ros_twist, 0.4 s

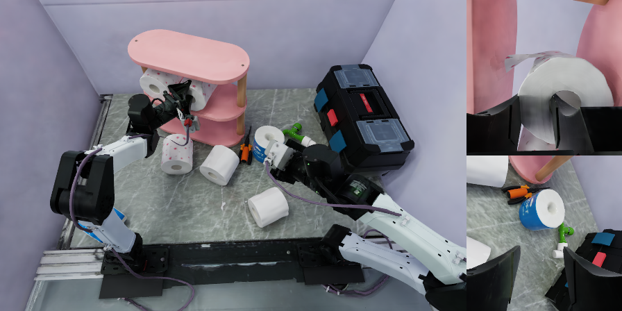R 233 -157 226, 77 44 -45, 63 -49 61, 55. L 469 120 280, 59 -80 7, -9 -15 -98, 32. Camera -155 12 860, 53 -3 -85, -4 -100 1

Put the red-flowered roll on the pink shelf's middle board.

right_twist: {linear: {x: 0.000, y: 0.000, z: 0.000}, angular: {x: 0.00, y: 0.00, z: 0.00}}
right_gripper: {position: 0.055}
left_twist: {linear: {x: 0.011, y: 0.027, z: 0.003}, angular: {x: -0.26, y: 0.12, z: 0.04}}
left_gripper: {position: 0.000}
